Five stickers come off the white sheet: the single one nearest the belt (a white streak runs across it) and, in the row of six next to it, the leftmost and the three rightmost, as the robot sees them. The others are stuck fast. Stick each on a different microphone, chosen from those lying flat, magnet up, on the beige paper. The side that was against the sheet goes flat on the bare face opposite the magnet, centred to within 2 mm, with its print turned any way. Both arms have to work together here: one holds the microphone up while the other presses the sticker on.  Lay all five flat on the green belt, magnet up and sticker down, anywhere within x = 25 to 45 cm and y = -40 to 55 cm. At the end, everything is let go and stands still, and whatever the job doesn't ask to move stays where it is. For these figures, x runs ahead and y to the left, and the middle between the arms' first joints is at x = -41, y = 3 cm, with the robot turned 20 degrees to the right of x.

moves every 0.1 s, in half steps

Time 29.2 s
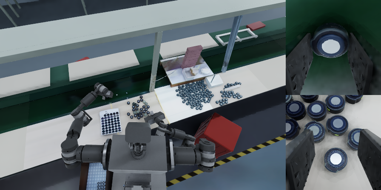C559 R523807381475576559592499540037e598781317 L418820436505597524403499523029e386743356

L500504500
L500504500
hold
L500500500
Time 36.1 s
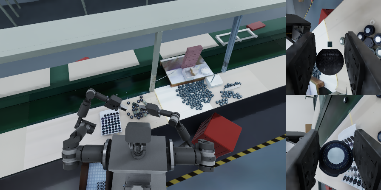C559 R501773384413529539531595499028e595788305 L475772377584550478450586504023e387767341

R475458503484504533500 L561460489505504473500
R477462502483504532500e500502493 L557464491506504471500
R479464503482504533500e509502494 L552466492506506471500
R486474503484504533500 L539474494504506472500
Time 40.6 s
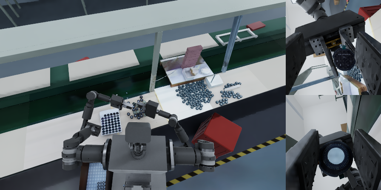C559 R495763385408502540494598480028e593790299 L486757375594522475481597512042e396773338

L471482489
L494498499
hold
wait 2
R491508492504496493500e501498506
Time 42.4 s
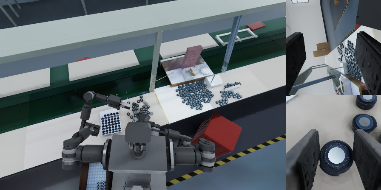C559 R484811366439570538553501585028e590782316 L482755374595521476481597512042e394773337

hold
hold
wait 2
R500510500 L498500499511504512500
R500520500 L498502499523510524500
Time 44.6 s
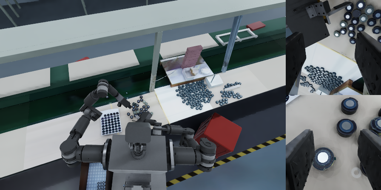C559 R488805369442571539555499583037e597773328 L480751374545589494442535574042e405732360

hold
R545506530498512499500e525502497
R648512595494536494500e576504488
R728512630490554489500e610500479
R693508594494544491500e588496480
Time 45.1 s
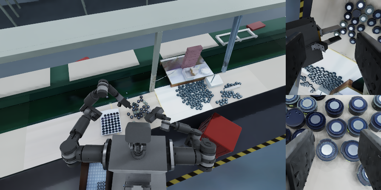C559 R521807388458575550576499565037e610773325 L480751374545589494442535574042e405732360

R584502536498518496500e540498489
R514500504
hold
hold
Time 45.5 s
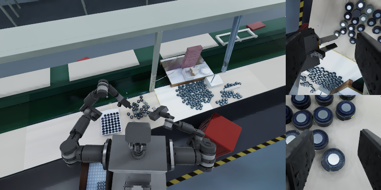C559 R527807390461576552579499561037e614773324 L480751374545589494442535574042e405732360

hold
L501508503e503504499
L501532506501500506500e505518496
L502562508504498509500e511534493
L501588510506498513500e515552488
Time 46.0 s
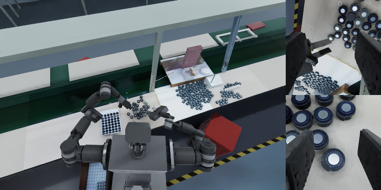C559 R527807390461576552579499561037e614773324 L480761376541591496439530573042e406738359

L503606507508500517500e519562481
L504616500510502518500e522572476
L505620492511504516500e523578467
L507616481511506516500e523580460
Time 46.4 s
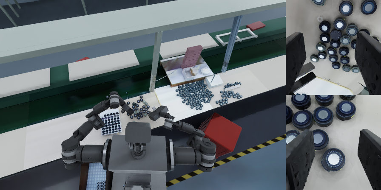C559 R527807390461576551579499561037e614773324 L481786376528596503438516577042e411753353

L511608471510508514500e526576455
L514596466511510512500e523572451
L516580463511510509500e522564450
L516564463511508505500e518556452
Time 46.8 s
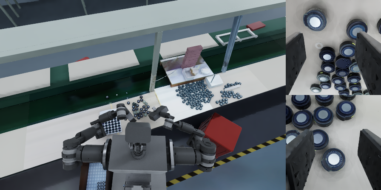C559 R527807390461576551579499561037e614773324 L484805369521597510442504582042e416768343

L516548467510508504500e515544457
L514532473505506503500e513530468
L508518484504502500500e507518481
L501506494e500508493
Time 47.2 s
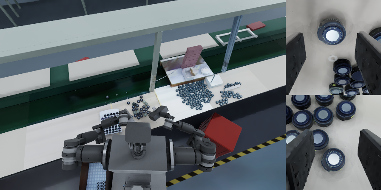C559 R527807390461576551579499561037e614773324 L486811364520597514445499584042e418774337

hold
hold
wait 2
L502512504
L503524507
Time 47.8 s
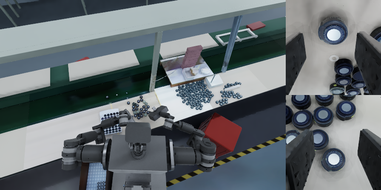C559 R527807390461576551579499561037e614773324 L487811364521597514446499584042e418774337

L501528506
L501518503e485494509
L501514503e487492513
L501516506
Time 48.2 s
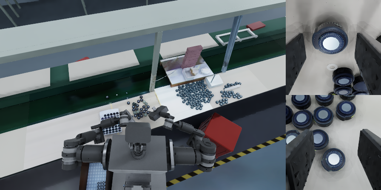C559 R527807390461576551579499561037e614773324 L487817365521597514445499584042e415774337

L502512501
L500506500
L500504500
hold
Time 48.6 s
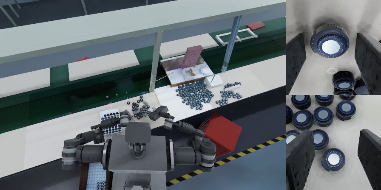C559 R527807390461576551579499561037e614773324 L488818365521597514445499584042e415774337

L500502500499500502480
L500502500500500500480
L500500500500502500493
L502500501500502500493
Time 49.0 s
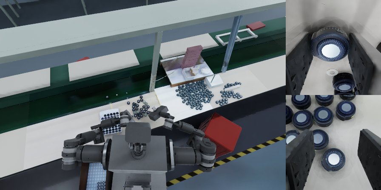C559 R527807390461576551579499561037e614773324 L488818365520597514446499584030e415774337

L500486500500500500493
L500472500
L483454516500494500490
L466438528500486500490
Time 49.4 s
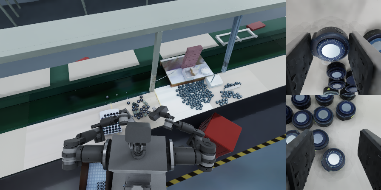C559 R527807390461576551579499561037e614773324 L485811367519597514443499582030e415772340

L456440536500486500490
L449446541500486500490e473468532
L447448543500486500490e468466532
L445452546500486500490
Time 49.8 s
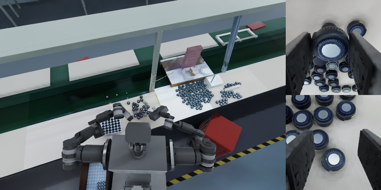C559 R527807390461576551579499561037e614773324 L474799376518597516434500575030e411766346

L446454544500486500490
L445454543500486500490
L468474525500492500490e475476517
L493494507e485488509
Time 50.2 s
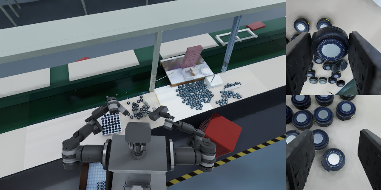C559 R527807390461576551579499561037e614773324 L465792383516597518428500569030e406761349

hold
hold
hold
L496504507e494498501
L483518527497492501490e481494504
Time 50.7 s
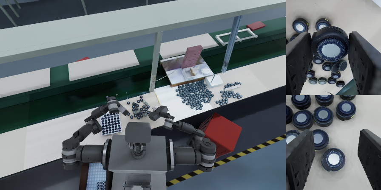C559 R527807390461576551579499561037e614773324 L464793384516597517427500569029e404760350

L463538555495484504490e465488507
L440552578495476504490e451482510
L415558595496468502490e441476508
L389560610496464502490e435470506
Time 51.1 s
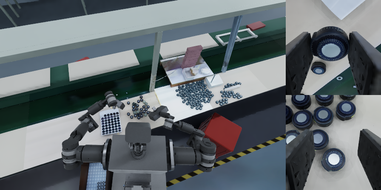C559 R527807390461576551579499561037e614773324 L449805402510598516415500553030e394756351

L367554615500462500490e433466505
L350546609503460499490e433466501
L345534597506460499490e442466499
L357520578507464500490e450470497
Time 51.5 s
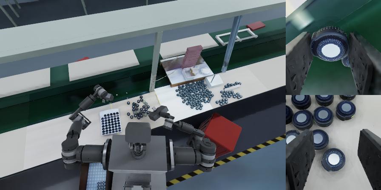C559 R527807390461576551579499561037e614773324 L418814425505598521403500525030e381749351

L384512557507472500490e464476497
L431506532504484500490e478486498
L475502510e493494500
L496498502
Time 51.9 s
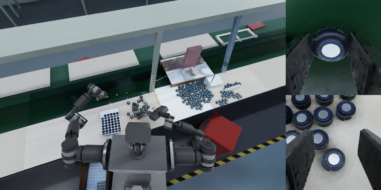C559 R527807390461576551579499561037e614773324 L404815431502597524401499514030e376746351

hold
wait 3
L500512500
L500524500
L500516500
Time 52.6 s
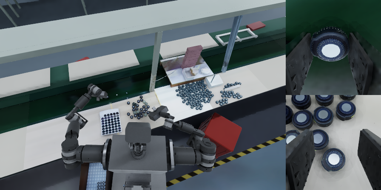C559 R527807390461576551579499561037e614773324 L405817431503597524401499514030e376747351

L500512500
L500514500e492488502
L500512500e489486503
L497506501
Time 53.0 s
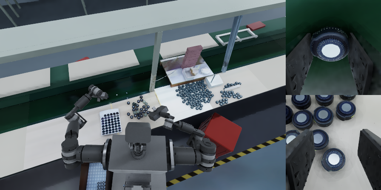C559 R527807390461576551579499561037e614773324 L405820431503597524401499515030e376746351

L500502500500500500514
L500502500500500500513
L500500500
hold
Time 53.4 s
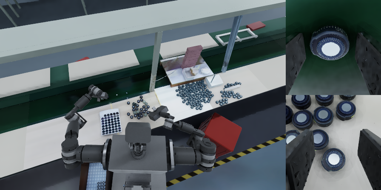C559 R527807390461576551579499561037e614773324 L405820431503597524401499515042e376745351

L500484500
L498468499
L511448483497502505490
L522438464494502510490
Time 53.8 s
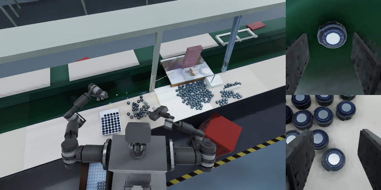C559 R527807390461576551579499561037e614773324 L406814429501597523401498515036e375743352

L530440452494502510500
L534446446493502512500
L533450443493504512500
L536450442494504513500
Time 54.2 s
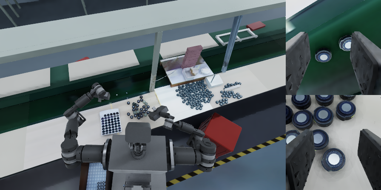C559 R527807390461576551579499561037e614773324 L412802418493598518402490517034e376739353

L537452441494502513500e536510511
L537454441493502512500e546516510
L521476466496502507500
L506494494
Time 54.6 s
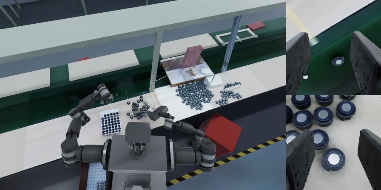C559 R527807390461576551579499561037e614773324 L420793407486598514403483520034e384742355

hold
hold
L519530469493502507500e526526500
L561582399482504524500e585580489
L591596350480506532500e627612471
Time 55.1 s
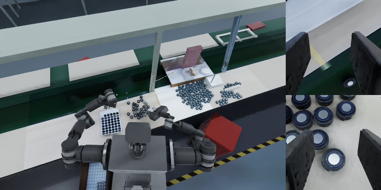C559 R527807390461576551579499561037e614773324 L428804393473596507406473522034e393750354

L580562375488508523500e604586466
L536522447496504510500e547534482
L505504492
hold
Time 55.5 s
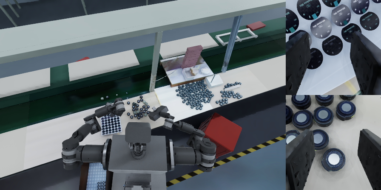C559 R527807390461576551579499561037e614773324 L435809382467594504409467526034e404759350

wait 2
R500512500502500501500 L497508501
R498524499503500502500 L493516500
R498528499505500503500 L491518499
R498528499 L493518500e504526482
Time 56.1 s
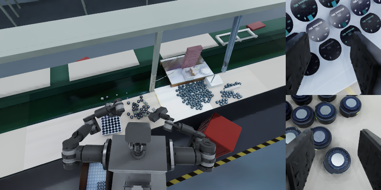C559 R526811390459574553579499562037e615776320 L434812382467594504409467525034e403761349

R499522497502500504500 L494516501e510528480
R498518499506500506500 L496516500
R500520500508500505500 L493516500
R501516498 L496512500
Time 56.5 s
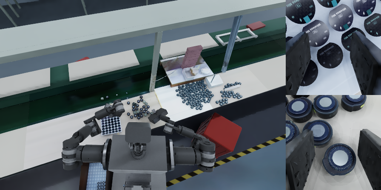C559 R526816390457570556579499562037e617778316 L433815382467594504409467525034e404765347

R503510499 L497508501e508518486
R500504500 L497504501e512518484
L501504498
R500502500500500500485 L500502500502500501485
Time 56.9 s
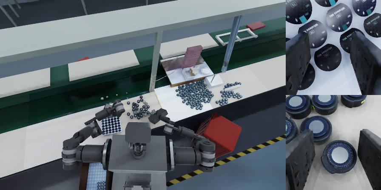C559 R526816390457570556579499562033e618779315 L432816382467594505409467525029e405767345

R500502500500500500485 L500502500502500501485
R500500500500500500493 L500500500500500500494
R500500500500500500493 L500500500500500500495
R500484500500500500493 L501486494500500500495e511508493
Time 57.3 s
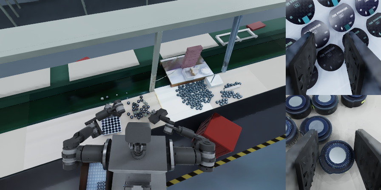C559 R526816390457570556579499562029e618778315 L432815382466594505409466525023e405767345

R500468500 L501470487500500500505e513506494
R497466501492504514490 L509470489496500483500
R496470500480506528490 L511472497494500468500
R491466499478506531490 L517466499493500465500
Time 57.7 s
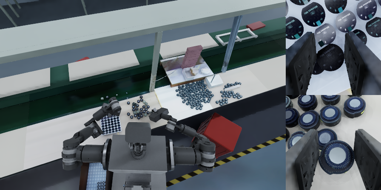C559 R525810389449569551580515559029e619777316 L434809380481598501405482526023e404768344

R487460499479508529490e500504496 L524460499492500464500
R483458497479508529490e496506495 L530460497492500464500e477488507
R482458496478508531490 L534460498494500464500e477488507
R480458497478508531490 L537458497494502464500
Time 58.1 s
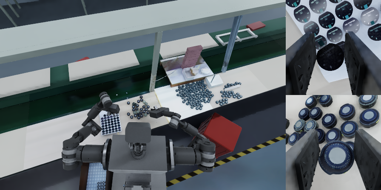C559 R522801389437564544576542549029e619778316 L441800379509600495404510527023e400767344

R478460498479506529490 L540458497492502464500
R476460497481506531490 L543458496492500464500
R474458496480508532490 L545458495493500465500
R473458495478508531490 L547458496493500465500e494496501
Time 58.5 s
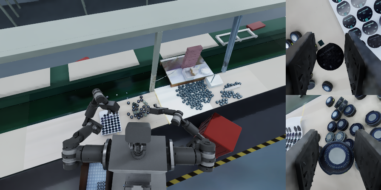C559 R517791388425553539566566537029e618779315 L450791378535593489411537526023e401766344

R473458495479508529490 L550456498492500464500e493498500
R472458496479508529490 L552458497492500464500
R470458495478506531490 L553458495494500464500
R470458495478506531490 L555458494494502464500
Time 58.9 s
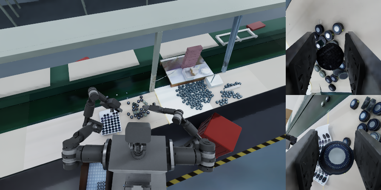C559 R511783387417543535552582523029e615781314 L460783378556581486422558524023e401767344

R470458495479508529490 L558456494492502464500
R468458494481508531490 L560456495492500464500
R465458495480508532490 L560458495492500464500
R465458495478508531490 L561458493492500464500e505512489
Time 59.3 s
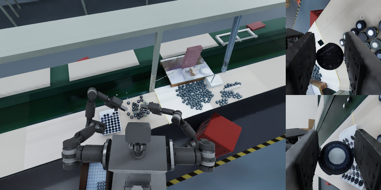C559 R503773386410525535529596504029e608784310 L475772376578559480445581520023e407769341

R464458494479506529490 L565456494492500464500e500514488
R467462496479506529490 L557460495493500465500
R470464495478508531490 L553464495493500465500
R477472495478508531490 L543472496492502464500
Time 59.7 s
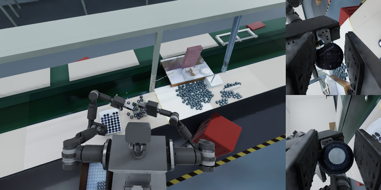C559 R496765385408510537505599486029e600788306 L487764375591535477468594515023e409773337

R483482497481508531490 L531480496492502464500e490522478
R491492499489504517490 L515490498494500480500e480514487
hold
hold
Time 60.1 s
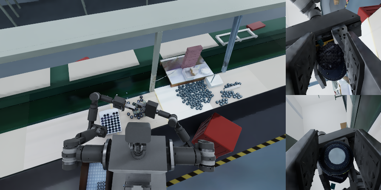C559 R494763384408503539494598480029e597789301 L490762375595521475481597512023e409775335

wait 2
L498502511
L496504521
L504502517
L511500509e480494509
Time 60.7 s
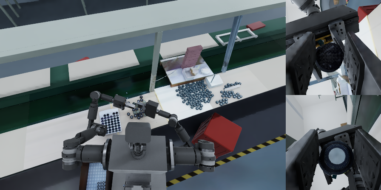C559 R495763385408503540494598480029e597789301 L490762378594521475481597512023e408774337

L513502506e477496507
L511504505
L510502504
L508500503
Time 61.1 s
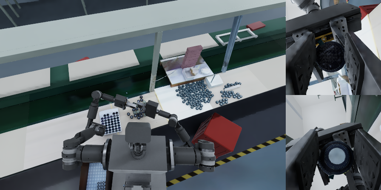C559 R495764385408503540495598480029e597789301 L492763379595521475481597512023e406773338

L505500503500500500515
L502500501500500500515e482498503
L500500500500500500505e476498501
L498502499
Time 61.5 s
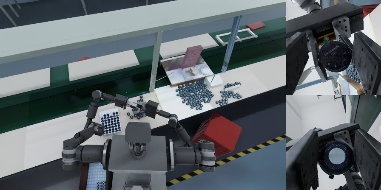C559 R495764385408504540495598480029e597789301 L493762379595521475481598512037e403772339

L490500496
L483498494
L486498496502500501473
L494498499500500500473
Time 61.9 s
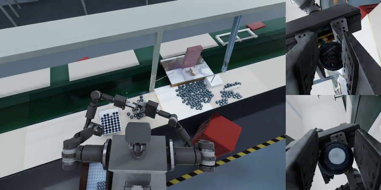C559 R495764385408503540494598480029e597789301 L491762378594522475481597513016e402773338

L502500501500500500492
L505500503
L508500503
L510502504
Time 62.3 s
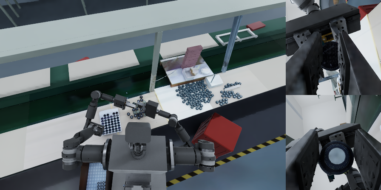C559 R495764385408503540494598480029e597789301 L491762378594522475481597512012e402772338

L508502503
Le490498501
L492500497e484502499
L484498495
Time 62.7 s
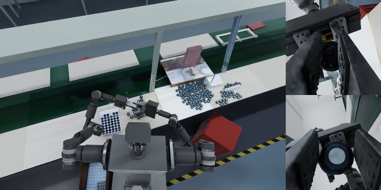C559 R495764385408503540494598480029e597789301 L491762379594522475481597513012e401772339

L476488490500500500530
L467478484500500500531
L457472482500500500509
L451468481
